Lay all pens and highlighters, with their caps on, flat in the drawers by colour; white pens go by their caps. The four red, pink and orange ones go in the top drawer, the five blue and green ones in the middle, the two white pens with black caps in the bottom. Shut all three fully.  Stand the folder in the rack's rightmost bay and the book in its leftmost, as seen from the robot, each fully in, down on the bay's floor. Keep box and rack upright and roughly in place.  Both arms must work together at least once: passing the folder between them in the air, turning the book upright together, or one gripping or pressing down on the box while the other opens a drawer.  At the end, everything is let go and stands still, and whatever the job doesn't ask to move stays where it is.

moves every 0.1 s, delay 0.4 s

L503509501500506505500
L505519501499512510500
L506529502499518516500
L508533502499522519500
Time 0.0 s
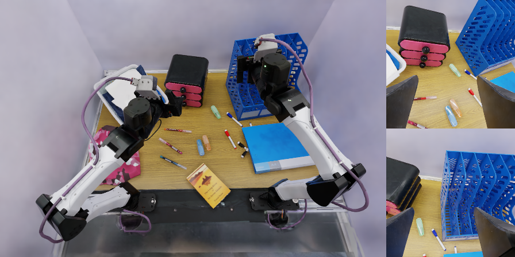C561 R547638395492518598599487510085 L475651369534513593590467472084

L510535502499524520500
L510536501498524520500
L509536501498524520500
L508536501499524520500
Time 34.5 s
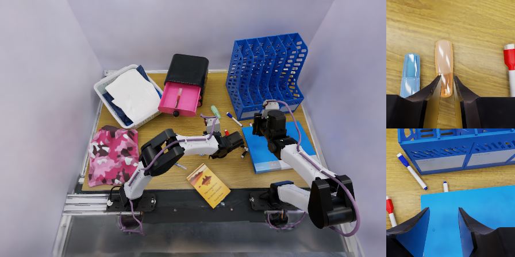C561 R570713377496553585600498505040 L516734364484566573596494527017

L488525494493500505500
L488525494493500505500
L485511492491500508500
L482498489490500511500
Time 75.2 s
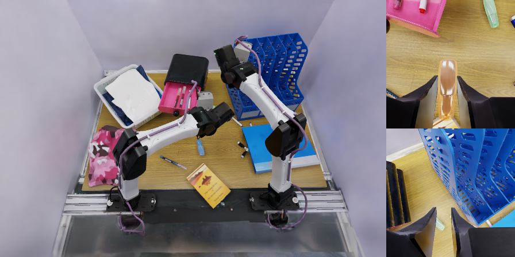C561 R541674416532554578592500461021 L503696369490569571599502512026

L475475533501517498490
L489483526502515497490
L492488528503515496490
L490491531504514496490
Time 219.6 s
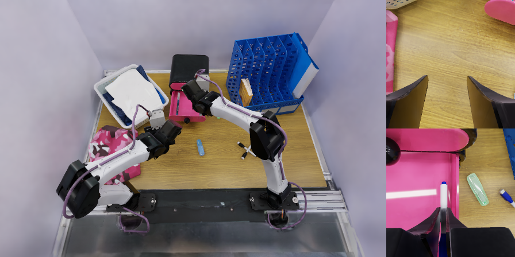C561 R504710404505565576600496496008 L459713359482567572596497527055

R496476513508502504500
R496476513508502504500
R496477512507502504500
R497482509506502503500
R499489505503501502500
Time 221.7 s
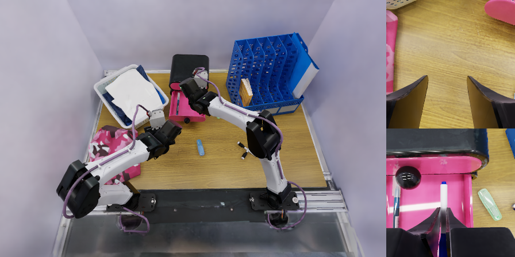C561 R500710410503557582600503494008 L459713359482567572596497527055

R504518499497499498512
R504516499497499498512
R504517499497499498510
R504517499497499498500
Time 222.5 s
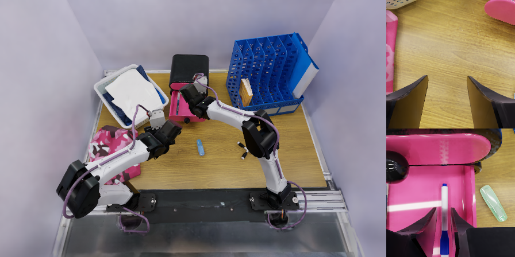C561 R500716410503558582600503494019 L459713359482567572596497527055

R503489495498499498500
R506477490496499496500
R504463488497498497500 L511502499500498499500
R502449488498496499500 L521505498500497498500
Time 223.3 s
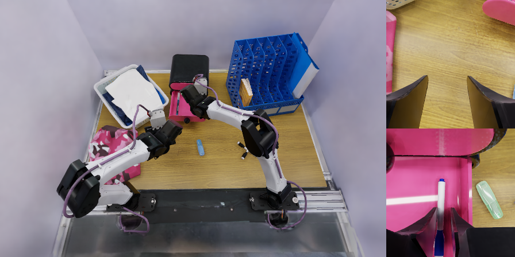C561 R502719408505562578600497496019 L461713359483567572597497526055

R513469496506485505500 L528512494500496500500
R514477497505484505500 L528512494499496501500
R513479496505484505500 L525511494499496502500
R514474497507482506500 L527511494499497502500
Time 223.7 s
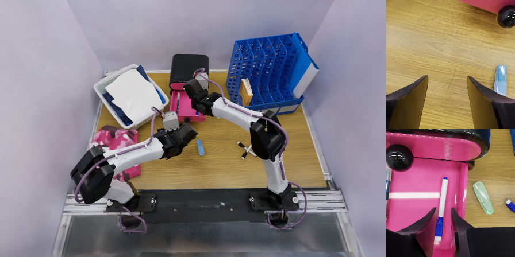C561 R503708406497562578600499505019 L474717358486568572597495525055

R514470497509480508500 L526512494499497503500
R512470498510481507500 L521510494500497503500
R514478505512481507507 L522511495500498504500
R514488511514480507507 L520511495500498504500
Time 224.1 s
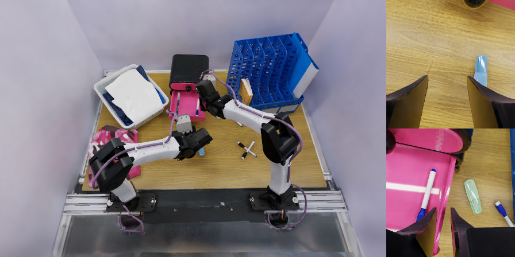C561 R510710403487564576598499518019 L487721356487570571597494523055

R512502515513482506513 L518509496500498504500
R508508519513485505509 L515508497500498504500
R497499519513488505506 L505505498500498504500
R492503517510490504508 L497502499501497504500
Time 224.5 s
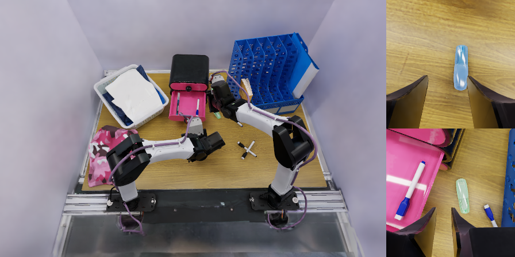C561 R518710402474561574595501532023 L499724355489571570597494522055

R493509512506492503507 L490501499501497505500
R496512510504494502505 L488501499501497505500
R499511508503496502500 L488501499501498505500
R498504507504497502500 L488502500500498505500
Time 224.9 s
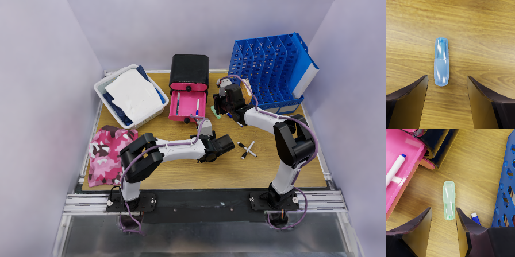C561 R525717406465556575591501542035 L507726354490571570598494521055

R497501506504497502505 L488501500500498505500
R496499506504498502505 L489502500500498504500
R497500507503498502500 L492501500501498503500
R498502506502498502500 L495501500
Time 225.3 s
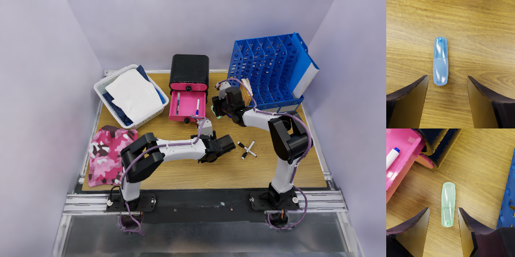C561 R525724408461556573589501546041 L507726354489571570598494521055

R499503505502498501500 L497501500
R499502505502498501500 L498502500
R498501504502498501500
R497498504502498502500
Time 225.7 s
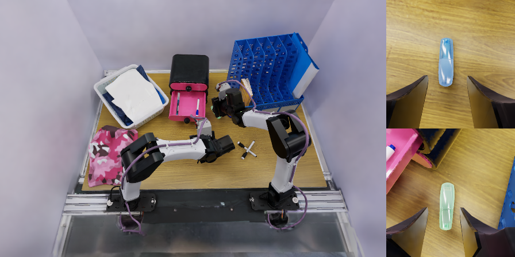C561 R525726409460555573588500548045 L505726354486570570597497523055

R496496503502498502500
R496494503502499502500
R496494503502499502500
R496494503502499502500
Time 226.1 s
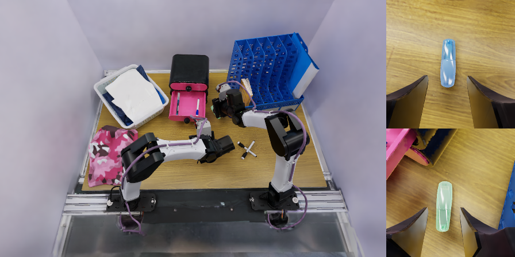C561 R526728409460556573588500548045 L504726354485570570597498523055

R496494502502499502500
R496495502502499502500
R497496502
R498497501
R499498500
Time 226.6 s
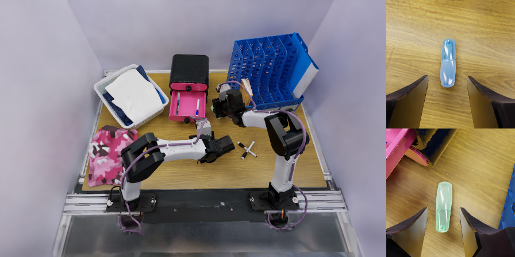C561 R526728410459555573587500549045 L504726354485570570597498523055

hold
hold
hold
hold
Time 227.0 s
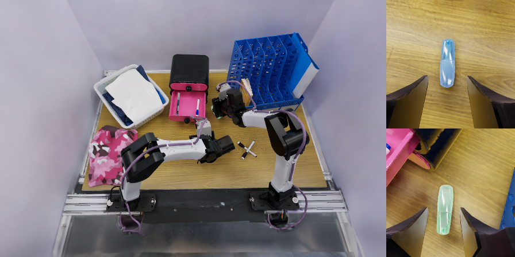C561 R525727410458554573587500549045 L505726354485570570597497523055

hold
hold
R500506507501508501500 L503506504500502499500
R499513515502515501500 L505512509501504497500
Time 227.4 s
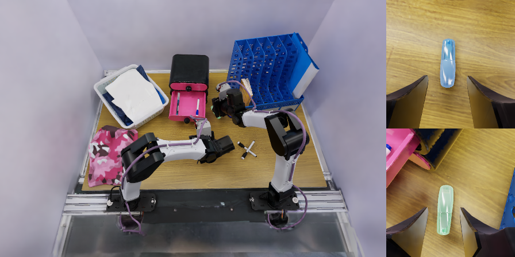C561 R525727410458553573587500549045 L504727354485570570597497523055

R497521515502515501500 L503518510500504498500
R494526512501511501500 L501521510500504499500
R492517510502506501500 L501519509
R493508511504504502500 L501518506
R494504510504503502500 L502515504499501499500
R495509507502502501500 L503514504
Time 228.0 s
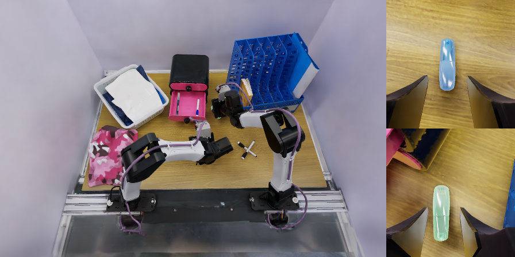C561 R526733412464555576591501542045 L504730355487569571598497520055

R496512503 L502514503
R498515500498502499500 L500516502
R499515498497502498472 L498514501498500500500
R499515497496502498472 L497514500
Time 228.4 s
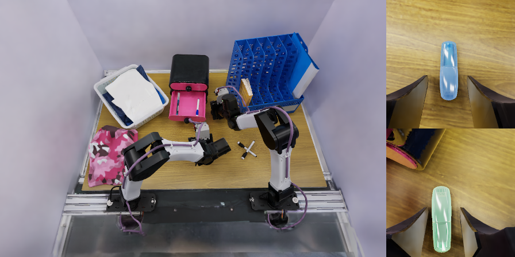C561 R525737413466552578592501540045 L504735356488568572598497519055

R499515496495501498480 L496514499496500501461
R499515495495501498492 L496514498496500501461
R499515495495501498492 L497514498495500500472
R499515495495501498492 L499513497495500500492
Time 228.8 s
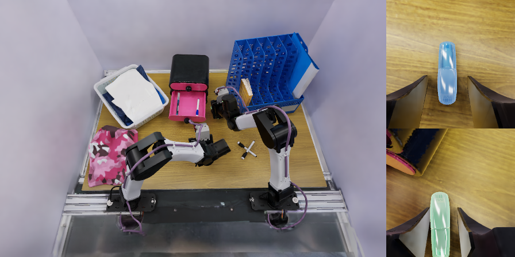C561 R524737415466549580592500539026 L504737357489567573598496519055

R499515494495501498490 L499513497495500500492
R500514492494500498490 L499513497495500500492
R501514492494500498490 L499513497495500500490
R502514492495500498490 L499513497495500500490
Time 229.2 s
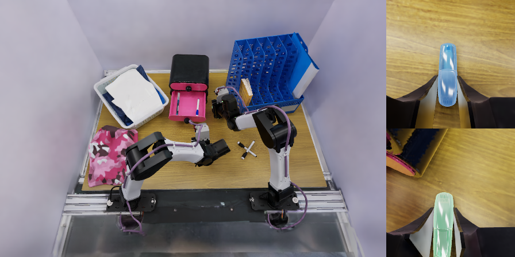C561 R524737416466549580592500539026 L503737357488567573598497519026

R502514491495500498490 L499513497495500500490
R502513491495500498490 L499513497495500500490
R504502488493499497490 L499513497495500500490
R505492485491499496490 L499513497495500500490
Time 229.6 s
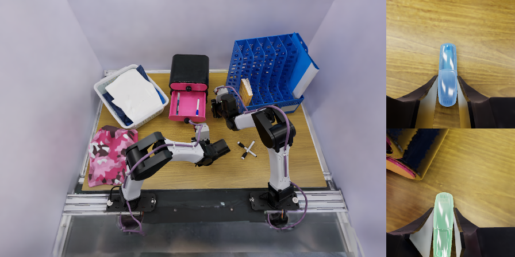C561 R524737416467549581593500538026 L503737357488567573598497519026

R505478486494499497490 L496501494493500503490
R505466486497499499490 L492489491492500506490
R503466491 L491474490490502506490
R501468497504499502490 L493460491490504505490
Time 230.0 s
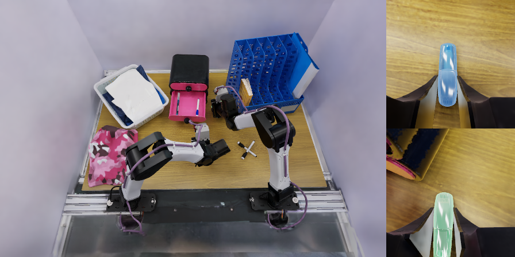C561 R524737416468550580593500537026 L503737357488567573598497519026

R499468504507499503490 L496453494492504502490
R498468506508499503490 L497442503494505499490
R498468507508499503490 L497437510495507497490
R498468507508499503490 L494438513495507497490
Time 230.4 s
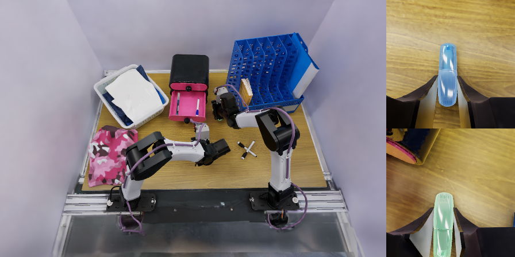C561 R525737411470559575593500537026 L500737355484571569598505518026

R497468507508499503490 L493438514494508497490
R496469510509500504490 L494438514494509498490
R495471513509500504490 L494438513494509498490
R496479511508500503490 L493441517495510497490
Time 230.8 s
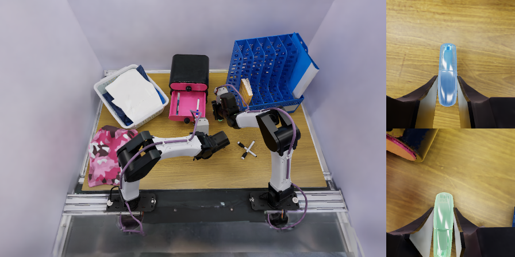C561 R526737410470560574593500538026 L499726356485574565599506515026

R497487510506500502490 L492443521495511496490
R497492508505500502490 L491445525495511495490
R498494506503500501490 L492452532496511494490
R499497504 L493461536497511494490
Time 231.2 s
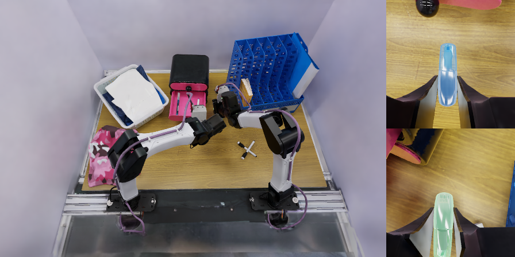C561 R525732410469558576593500538026 L497713361489578561599506510026

R500499502 L493471538497511495490
L498481528497510496490
L499490529497509497490
L498494531498508497490
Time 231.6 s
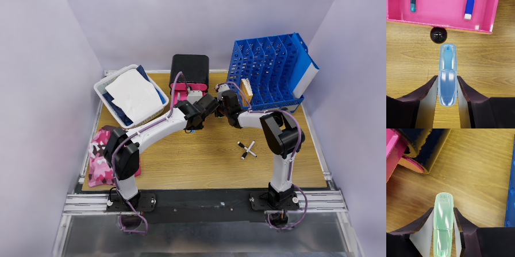C561 R525730412468554578593501538026 L493702371495581558600503505026

L496494539499507496490
L497491533500506496490
L500489531501505495490
L503486527503505495490
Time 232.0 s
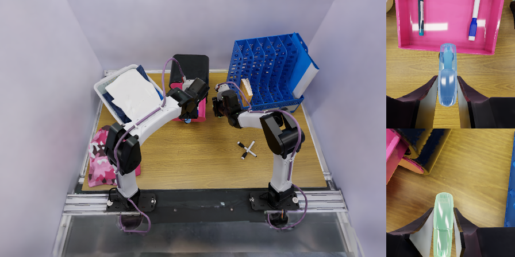C561 R525730412468554578593501538026 L489701381499584554600502500026

L503485528503504495490
R501502500 L500487527503502495490
R501502500 L501486523503502495490
R501502500 L503486519503502496490
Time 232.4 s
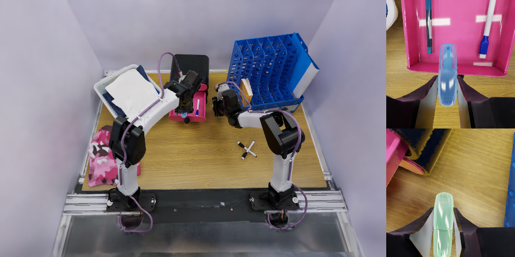C561 R524729412468553578592500538026 L485704389499587550600502499026

R501503499 L505484516504503496490
R501503499 L505483516504503496490
R501503499 L503484515503502496490
R501503499 L502484517503502496490
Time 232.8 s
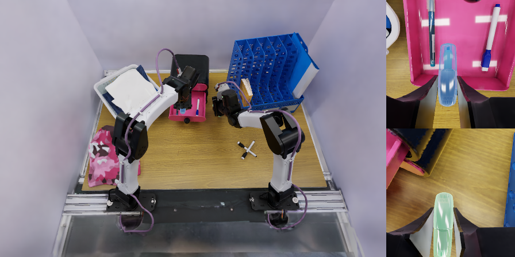C561 R524729412468553578592501538026 L483706395499587549600502499026

R501503499 L502485516503502496490
R501503499 L502485512503502496490
R501503499 L504484509503502496490
R501503499 L505482508504502496490
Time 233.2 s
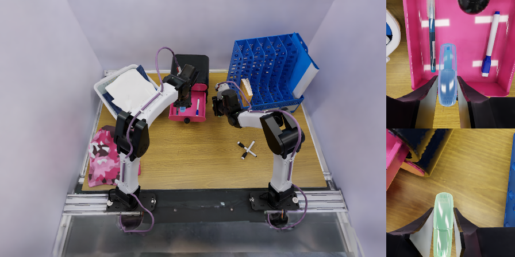C561 R524729412467553578592501538026 L483706398500587549600501498026

R501503499 L506482507504502496490
R501503499 L505482507504502496490
R500502499 L505482507504502496490
R500502499 L505484506503502497490
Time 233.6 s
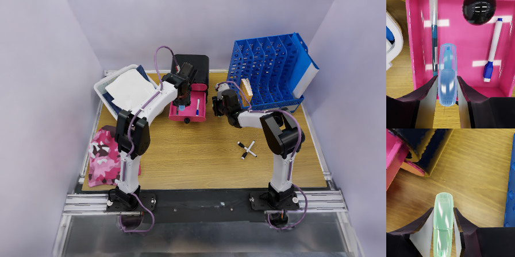C561 R524729412468553578592501538026 L482707400500588548600501499026

R500502499 L503488504502501498490
L501493501
hold
L499501498
hold
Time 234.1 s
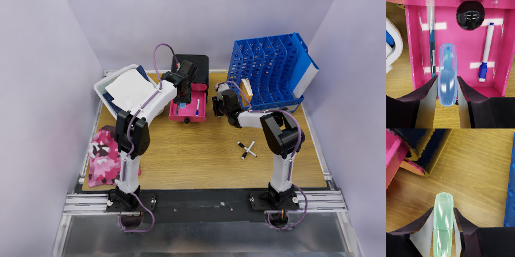C561 R524729412468553578592500538026 L483704402503586551600498497026

hold
hold
hold
hold
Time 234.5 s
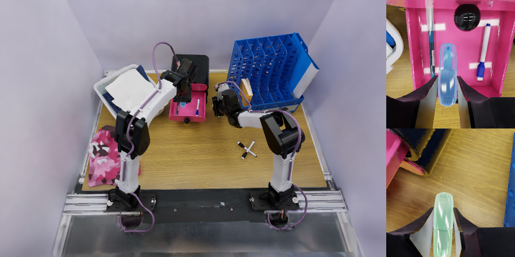C561 R524729412468553578592500538026 L483703401503586551600498497026

hold
hold
hold
L501511510502501499490
L502520520503502499490
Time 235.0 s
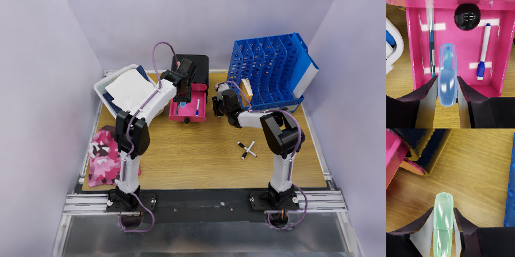C561 R524729412468553578592500538026 L483702401503586551600498497026

L502527528505501498490
L501533532505501499490
L502527525509500498490
L503520517514500498490
L503516507517500498490
L502505504520500498490
L502490504522500497490
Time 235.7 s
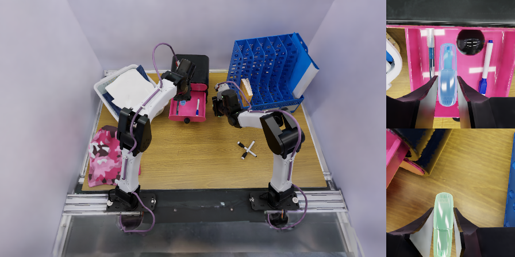C561 R524729412468553578592500538026 L483708409504584554600497497026

L502492501520500499490
L504496497515501499490
L503501492511501500490
L502500492507501500490
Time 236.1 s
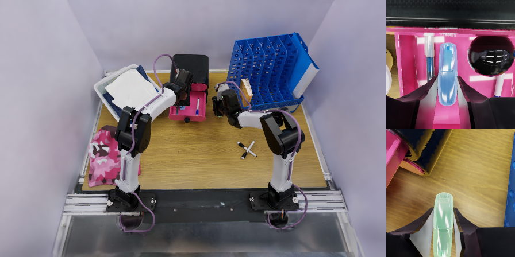C561 R524729412468554578592500538026 L482719410504580560600497497026

L502500492505501500490
L502501492502501501514
L502501491502501501511
L502501491501501501509
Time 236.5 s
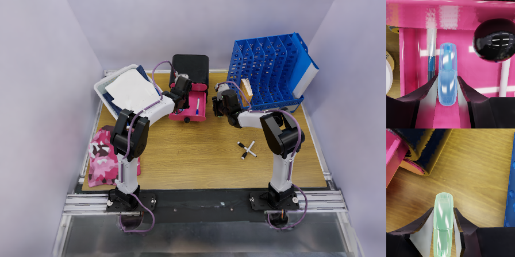C561 R524729412468554578592500538026 L481719410505572569600497497026

L501501491
L501501491
L501501492
R503492489494504498490 L501501495
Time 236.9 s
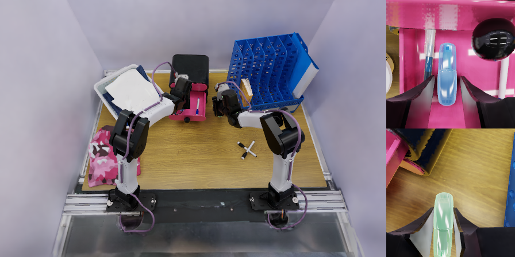C561 R524729412468554578592500538026 L482719410505570571600496497037

R506483479488507497490 L500501498
R504466475487509498490 L496490493497500502500
R498441478491509500490 L493479486494500504500
R493425483496511502490 L489458482494499504500
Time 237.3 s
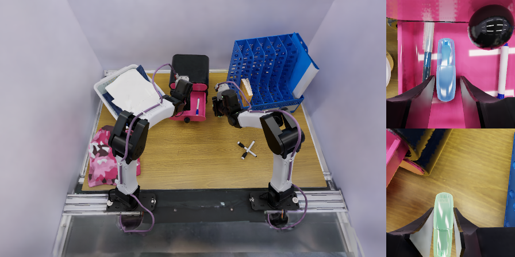C561 R525729412468554578592500538026 L482719408505569572600497496036

R493426484496512502490 L489437484496498502500
R494444484495513500490 L486426498501495499500
R495460485493514499490 L481428506504493498500
R495469486493514499490 L474441510504491498500
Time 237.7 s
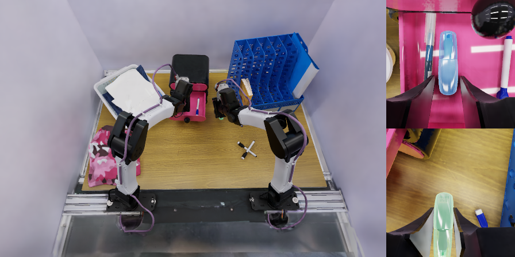C561 R525725406474564572594501533026 L480719405503573568600500496036

R498477489495511499490 L476464508501492499500
R494484493496511499490 L467473513501490499500
R490492495495512498490 L462472517503489498500
R483493498495512498490 L458468522505488497500
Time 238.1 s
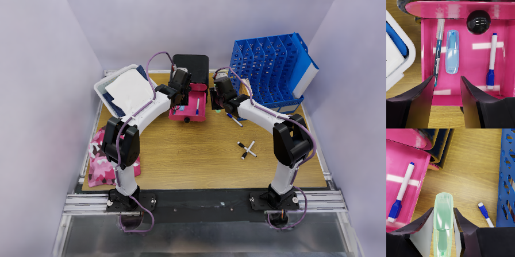C561 R521708404480566573597503524026 L479701403503573568600500496036

R479496499496512498490 L454469525507488497500
R481499498496512497490 L453472524507488497500
R484500499496512497490 L453477523506489497500
R484502500496512497490 L453478522506488497509
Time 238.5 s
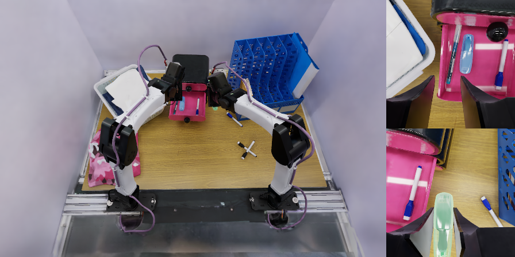C561 R517703404486568572599504516026 L470696405497574567600501503036

R485502499496512497490 L455478521506488497509
R489502498496510497490 L464479519506490498507
R489502497496510496490 L470481518506492498508
R490501497496509496490 L475483517505493498507
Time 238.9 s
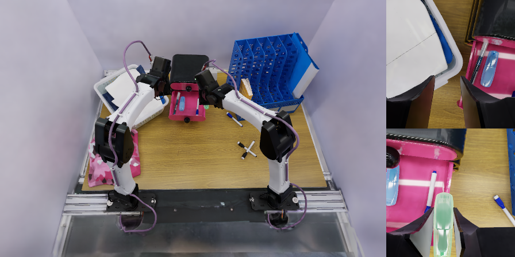C561 R508703405492570571600503509026 L456694409489573567599501516037

R492499497497508497490 L479485516504493498505
R494500496498507497490 L484486514504495498500
R497499496498506497490 L491490513503496499500
R496496498500505498490 L494495510502497499500
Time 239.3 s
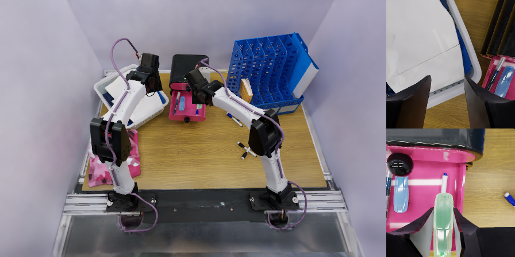C561 R502705407497573568600502502026 L445692412483572567597500525049

R496496499500504498490 L495495510502498499500
R499496497500504497490 L494494511502498499500
R498495498500503498490 L494494511502498499500
R498496498501504498490 L495495510502498499500
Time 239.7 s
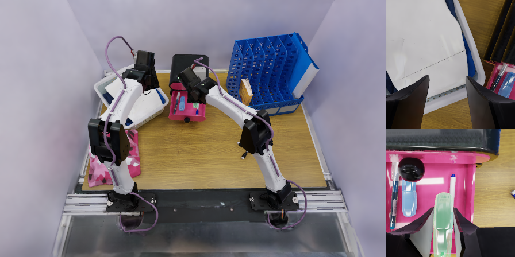C561 R497706408500574567600502497026 L442690413481571568596499527052

R497496498501504498490 L496499506
R498496497501503498490 L499502502
R500496496500503498490
R503496495500503498490
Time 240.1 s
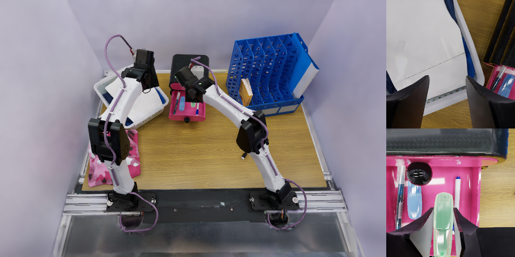C561 R496706409501574567600502496026 L441688415481570569596498528052

R503495496500503498490
R504496497501503498490
R503496497501502498490
R503497497
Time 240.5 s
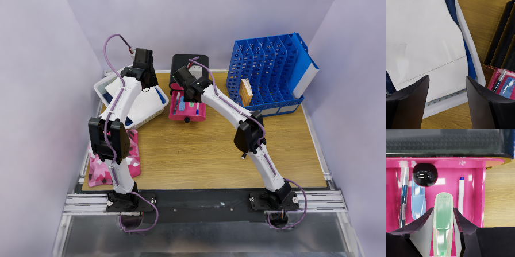C561 R494706409501574567600502496026 L441689416481570569596498529052

R502497497
R502497498
R502497499
R501497500
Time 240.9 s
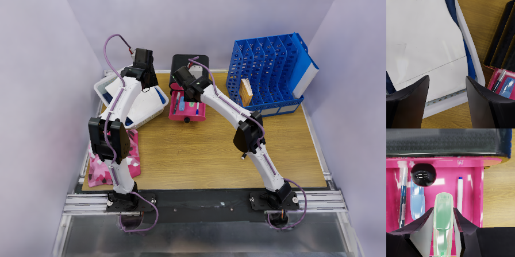C561 R495705409503574567600501494026 L441689416481570569596498529052

R501497500
R501497500
R501497500
R500497500
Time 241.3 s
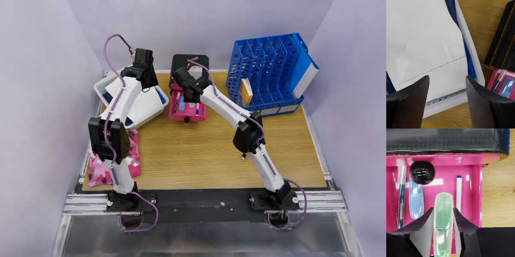C561 R495705408504574567600500494026 L441689416481570569596498529052

R500498500
R501498500
R500498500
R500497500
R500495501
R500495500
R497504508502500502490
R494512515503499503490
R494520521504500503490
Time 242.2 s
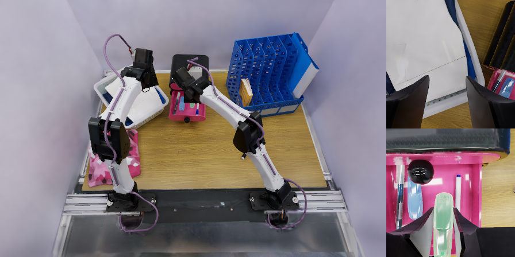C561 R495706408505574567600500494026 L441689416481570569596498529052

R494525525504500503490
R495522523507500502490
R497521520510501501490
R499522514511501499490
R498508512515501500490
R495489513519500503490
